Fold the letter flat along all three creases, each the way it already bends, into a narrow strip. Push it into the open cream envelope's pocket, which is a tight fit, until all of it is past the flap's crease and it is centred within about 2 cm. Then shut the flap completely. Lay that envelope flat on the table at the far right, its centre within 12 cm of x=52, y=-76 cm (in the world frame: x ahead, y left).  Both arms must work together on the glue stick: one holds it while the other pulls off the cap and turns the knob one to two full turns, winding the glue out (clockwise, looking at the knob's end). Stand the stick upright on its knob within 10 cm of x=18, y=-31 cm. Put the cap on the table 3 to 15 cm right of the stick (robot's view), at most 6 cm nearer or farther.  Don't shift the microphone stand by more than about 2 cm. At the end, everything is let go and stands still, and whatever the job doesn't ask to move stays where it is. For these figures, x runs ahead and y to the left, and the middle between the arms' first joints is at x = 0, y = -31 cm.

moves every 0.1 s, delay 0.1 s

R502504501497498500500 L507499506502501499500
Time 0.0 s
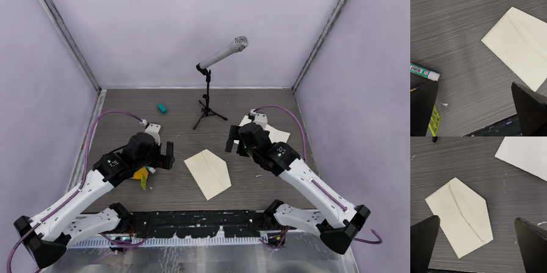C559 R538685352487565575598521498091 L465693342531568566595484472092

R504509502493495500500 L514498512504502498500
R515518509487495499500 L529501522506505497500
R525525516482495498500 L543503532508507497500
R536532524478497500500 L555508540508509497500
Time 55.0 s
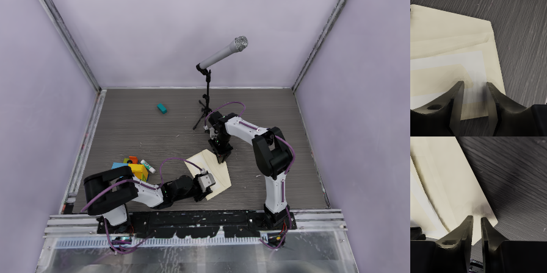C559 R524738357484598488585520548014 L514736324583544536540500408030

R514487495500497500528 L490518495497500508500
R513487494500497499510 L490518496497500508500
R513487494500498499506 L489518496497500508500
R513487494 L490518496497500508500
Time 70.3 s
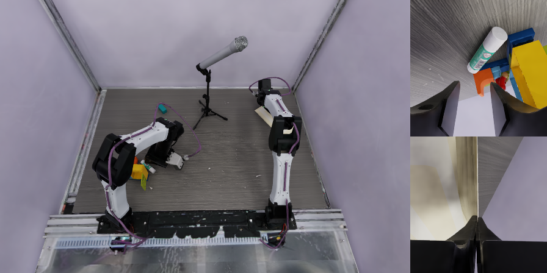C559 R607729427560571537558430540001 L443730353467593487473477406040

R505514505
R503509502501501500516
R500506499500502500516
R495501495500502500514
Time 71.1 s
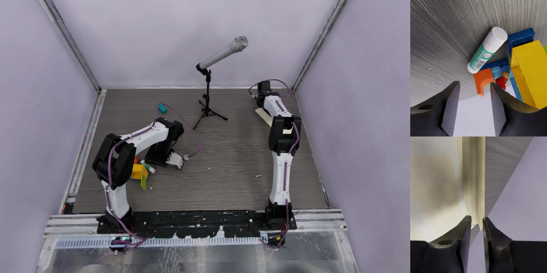C559 R606732425560572534559431542016 L443730353467593487473477406040

R493481499505501499500
R497480501505502499500
R499481501505502499500
R499482501505502499500
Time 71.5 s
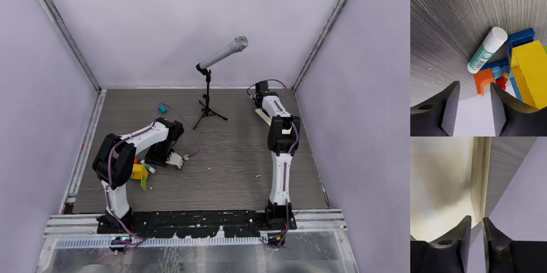C559 R604732424559573534559432544016 L443730353467593487473477406040

R499482502506502499500
R500483502505502499500
R500486502504501499500
R500493501
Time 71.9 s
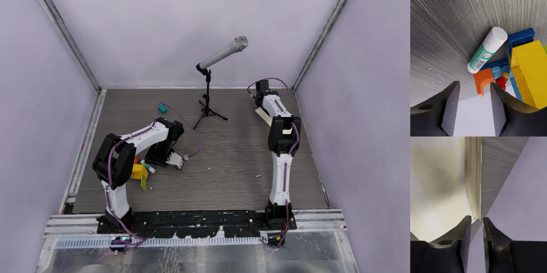C559 R604728424560572536559431541016 L443730353467593487473477406040

hold
R501502500
R501503500
R501503501
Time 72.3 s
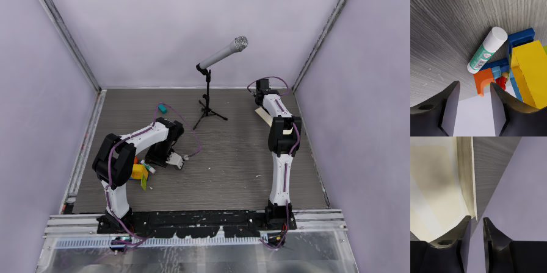C559 R604726424560571537559429539016 L443730353467593487473477406040

R500503501
R500503501
R500503501
R500503501
R500503501
R500503501
R500503501
R500503500
R500502500
R500503500
R500503500
R500503500
R500503500
R500503500
R502502499497500502500
R503501498495499503500
R507500502495499505500
R511500507496499506500
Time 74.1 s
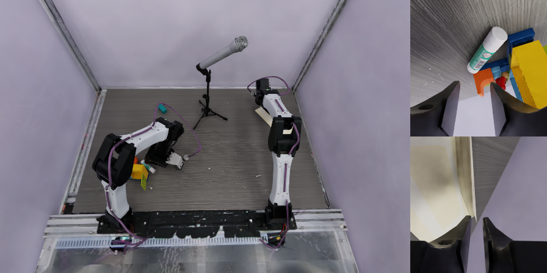C559 R604726425560571536559430540016 L443730353467593487473477406040

R510508510498500506500
R512516508499501506500
R505527500498500505484
R496533495498500504484
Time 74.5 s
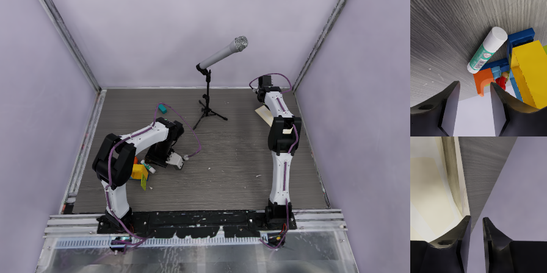C559 R606726428559572536561431539013 L443730353467593487473477406040

R490535492497499505491
R487535490497499506500
R487532492497499507500
R485532492496499509500
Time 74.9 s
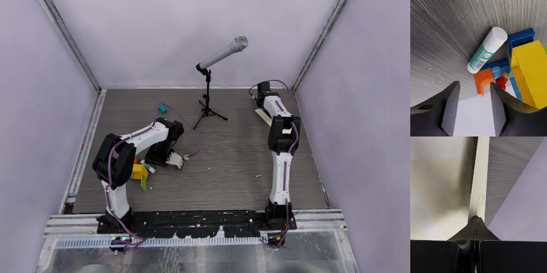C559 R606735424558575532561434543000 L443730353467593487473477406040

R485531493496498509500
R486532492495499509500
R489531491494499508500
R490531491494499508500
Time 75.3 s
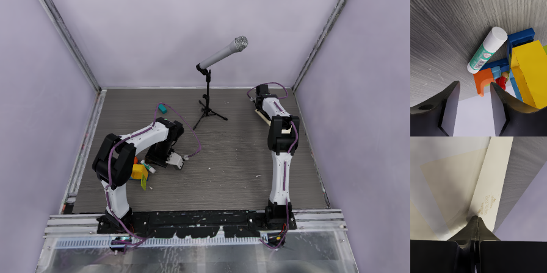C559 R604739423556576532563436544000 L443730353467593487473477406040

R491528491494499507500
R492524492495499506500
R494515494497500504500
R496506497498500503500
R495495497500500502500
R494483497501501500500
R490476496
R487468495502501500500
R486466496503500501500
R488463498505500501500
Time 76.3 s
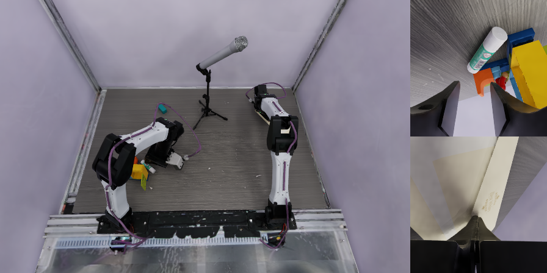C559 R602738422557576530562436545000 L443730353467593487473477406040

R494464500506501501500
R498468500506502501500
R500475499504502501500
R500478499503502501500
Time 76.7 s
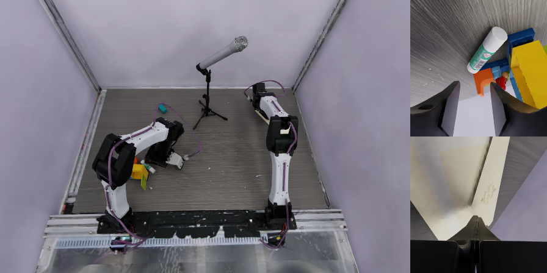C559 R600734422556576532562435544000 L443730353467593487473477406040

R500479499503501501500
R500478500504501501500
R500479501504501501500
R500482502504501501500
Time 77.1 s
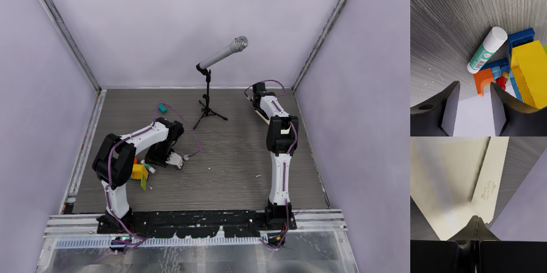C559 R600733421556576532562435544000 L443730353467593487473477406040

R500489502
hold
R500505499
R500507499
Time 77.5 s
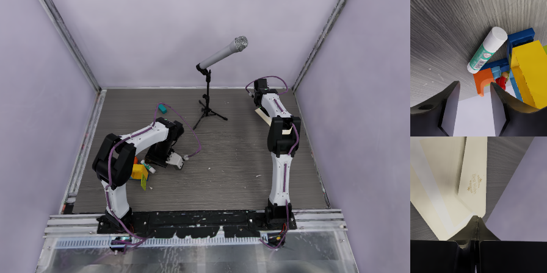C559 R600727422556575534563434541000 L443730353467593487473477406040

R500506499
R500506500
R500506500
R500506500
R500506500
R500506500
R500506500
R500505500
R500505500
R500505500
R499505500
R499505500
R499505500
R497501499500499504500 L500501500
R494497499501499508500 L499504500
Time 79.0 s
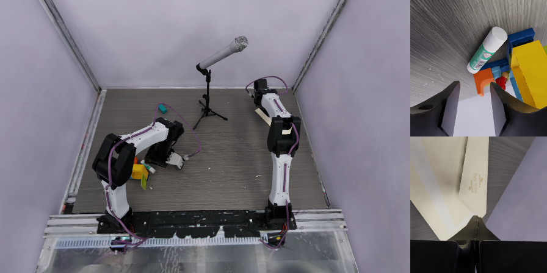C559 R600728422556575534563434541000 L443730353467593487473477406040

R485487496505499515500 L497509499
R475476492508499520500 L495514497
R461465484513499525500 L493519497
R451454477516500529500 L493522498
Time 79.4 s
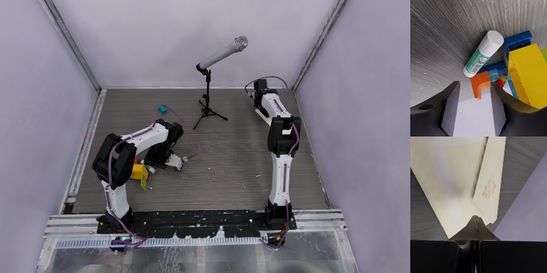C559 R596730421546581535570442542000 L442732351466593485474475407040

R440451472518500531540 L493521500501500498500
R432454474519500532540 L494519501
R425464471516498533533 L497515503
R423472467512498534500 L498512503502501499500
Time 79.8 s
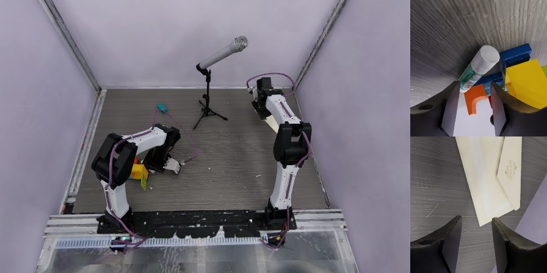C559 R582719411525586544584458534039 L439737349466592483476474407040

R425474466509497535500 L501508505
R426472466507498536500 L501506505
R426469468506497537500 L500506504501502499460
R425467469505497537500 L499506503500502499460
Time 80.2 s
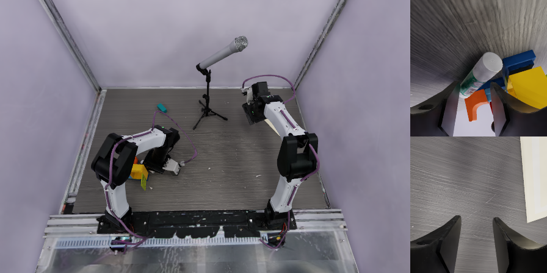C559 R563714400499587548592483534040 L438739349467593484475475406034

R425468467503496537500 L499505501499501500473
R425469465501495536500 L499502500499500501482
R426470462498494536500 L503494504505499503482
R427470461496493535500 L506486507512497506482
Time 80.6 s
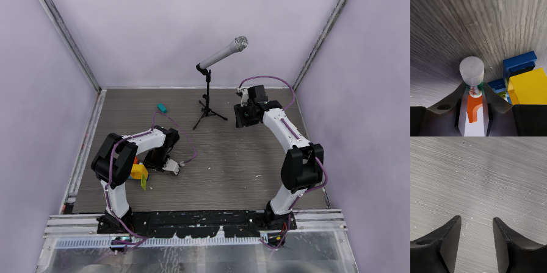C559 R544707390471583548593511536040 L438739349467593484475475406019

R427469460493492534500 L514470512527495509490
R427468460491490534500 L522455516542493511490
R427466461490489533500 L526442513557492509490
R428465460489488533500 L524436509567491506490
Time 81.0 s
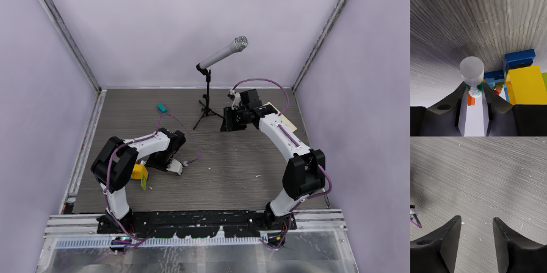C559 R524702380446575538583540538040 L443733350460591502478493403019

R430465458488488532500 L514435501571489499490
R431465456486487531500 L509434498574488492490
R433466455484486529500 L504431497574488481490
R434466454482484527500 L503428496574489474490
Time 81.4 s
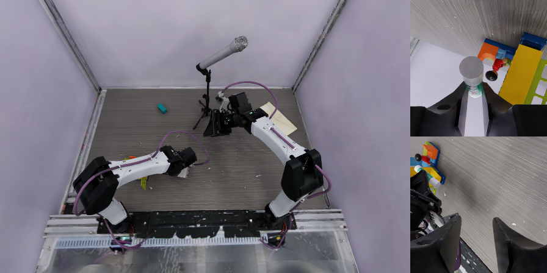C559 R505696369426563522566565538040 L449716346458575551481548414019

R434468456481482524500 L502429495569491468490
R434470458479481522500 L501431493564493465490
R434470461480480522500 L501444494552495468490
R434465461482480523500 L500454495542496472490
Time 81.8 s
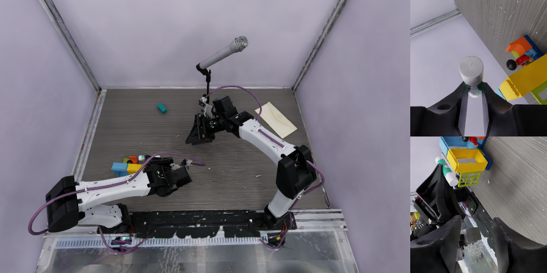C559 R486692356414551499548582530040 L449699342471544585501589454019

R443469463485481521500 L501468499529496481490
R451475465487483519500 L502478501520496487490
R467483472490487514500 L503485502514497492490
R479488478493490510500 L503488502511498494490
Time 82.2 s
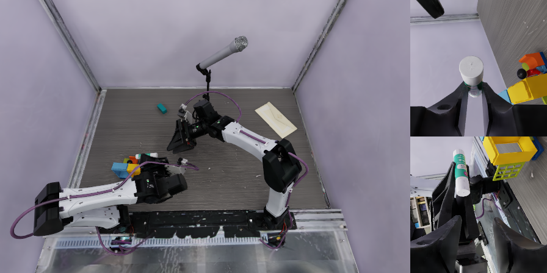C559 R470689346409537479533592520040 L448692340475529592516595474019

R489489486497493508500 L504489502510498495490
R495491490499494506500 L503490502509498495490
R498493492500495505500 L503491501508498496490
R499494492500496504500 L502493501506499497490
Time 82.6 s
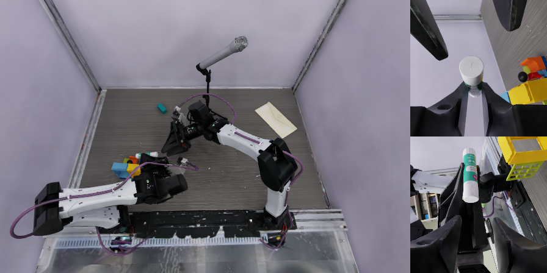C559 R466688343409531474528595517040 L448690341475525594519596479019

R499495492500496504500 L501495501504499499490
R499495492500496503500 L500498501
R500497493500496503500
R500499494500497501500
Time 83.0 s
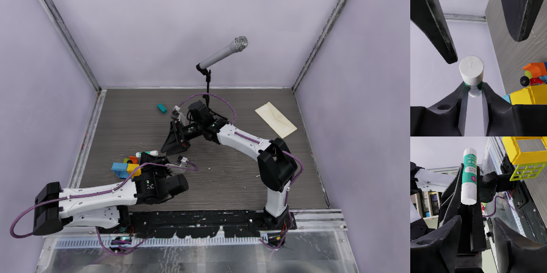C559 R465687343408529472525595517040 L449689341475521595522596485019

R501500496
R501501498
R501502499
R501502500
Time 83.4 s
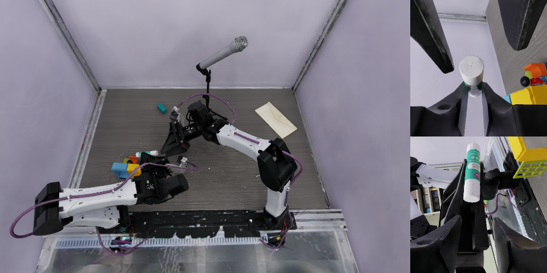C559 R465686341409528470524596517040 L449689341475520595522596485019

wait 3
R498500501
R495500502500502500500
R488499503
R482499505
R477499507501503500500
R474497510502504500500
R476492510503504501500
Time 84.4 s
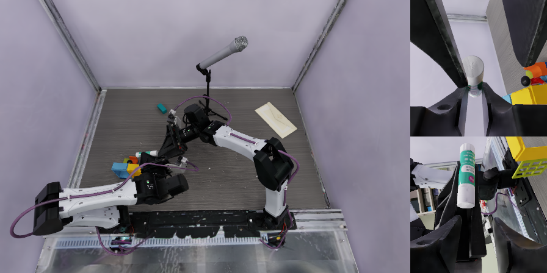C559 R462689340410529468525595516040 L449689341475520595521597485019

R479490510503504502500
R484490510503504502500
R488492511503504502500
R491491511503503502500
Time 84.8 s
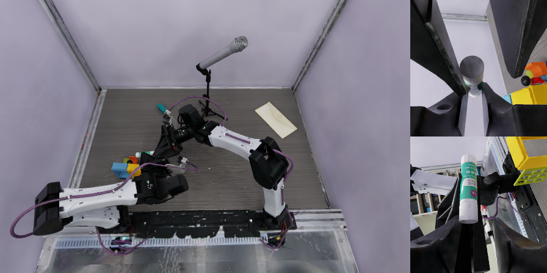C559 R458689339410530468526595516040 L449689341475520595521597485019

R492490511503503502500
R493489510503503503461
R494490508502503502461 L499500499
R498491506501502502473 L496499499500499503490
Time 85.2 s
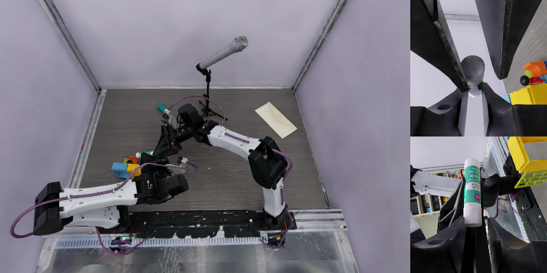C559 R457688340410529468525595517023 L449689341475521594521596484019

R501492505500500501482 L492497499500499505490
R506488503499499502482 L488497499500498508490
R511486503498498502482 L484497498500497511490
R515482501497497502490 L480497498500496513490
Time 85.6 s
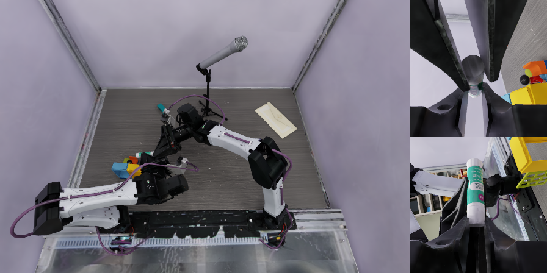C559 R457688340410529468525595517019 L449689341475522594520596483019

R520479499496496503490 L475496498499496516490
R525476499495495503490 L472496497499495519490
R530474499494494503490 L468496497499495521490
R534471500494493504490 L465495496499494523490
R539469502493493504490 L463495496498494525490
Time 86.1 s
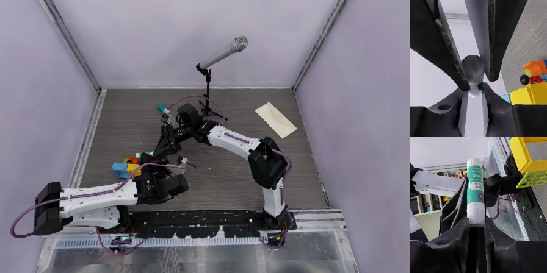C559 R457688340410529468525595517019 L449689341475522594520596483019

R541467504492492504490 L461494496498493526490
R544465506491492504490 L459494495498493527490
R544463508491493505490 L458494495498493528490
R545464509491493505490 L456495495497493529490
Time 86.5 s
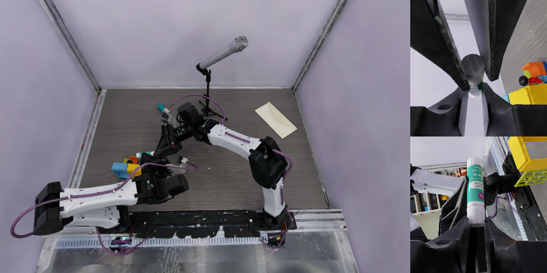C559 R458688340410530468525595518019 L449689341475522594522596484019

R544464510491493506490 L456495494497493530490
R542463511491494506490 L455495494497493530490
R541465510491494506490 L455495494497493531490
R539465509491495507490 L455495494497493531490
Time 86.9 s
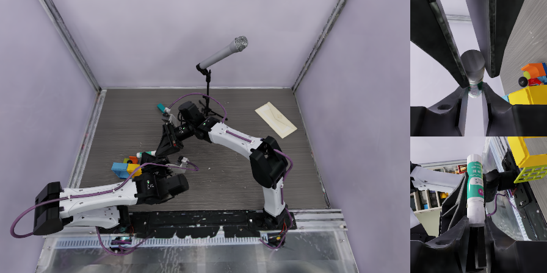C559 R459687340411531466526595518019 L449689341475521595522596484019

R538465509491495507490 L455496494497493531490
R538465509491495507490 L455496494497493531490
R537466509492495507490 L455496494497493530490
R536466509492496507490 L455496494497493530490
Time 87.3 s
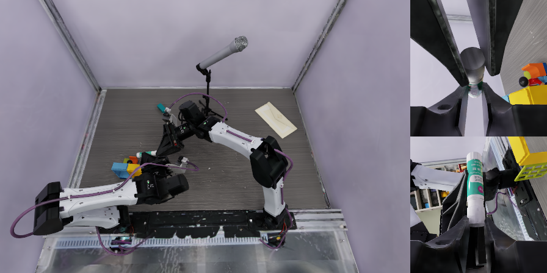C559 R461687341412530464526595516019 L447689341473521594518597484019

R528469507496497506490 L469493496498495521490
R511474491500495505490 L491488498502499507490
R499483482501494504490 L501490500503500500490
R495496487501496501490 L504494501503500497490
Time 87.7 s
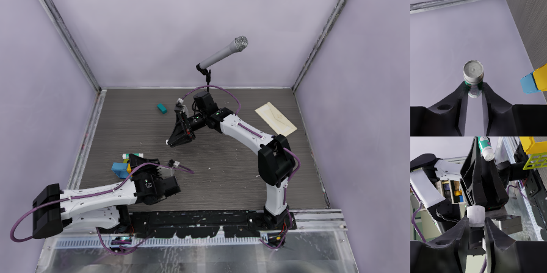C559 R471678347410522463520597510019 L436689339463517591494598479019

R495506496 L506496501502500495490
R497510504 L507498502502500494490
R498510507500502498490 L506500501501500495490
R498510507 L504502501
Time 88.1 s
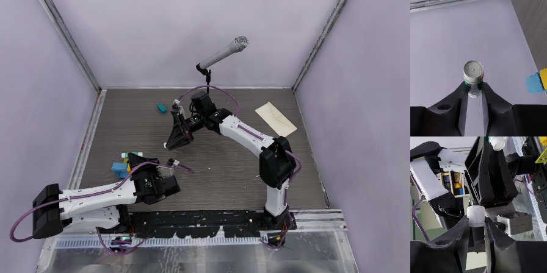C559 R470676343411521459518598511019 L437687339463516591495598481019

R498509507 L503503501
R498509507500502498490 L502502500
R498509506
R498508505
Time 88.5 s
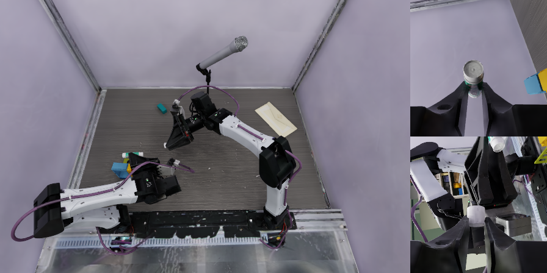C559 R470676343411521459518598512019 L437688339463516591496598481019

R498505503
hold
hold
R500498500
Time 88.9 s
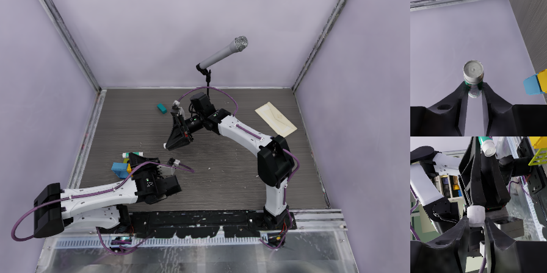C559 R469679344411523460520597511019 L437688339463516591497598482019

R500498500
R500498500
R500498500
hold
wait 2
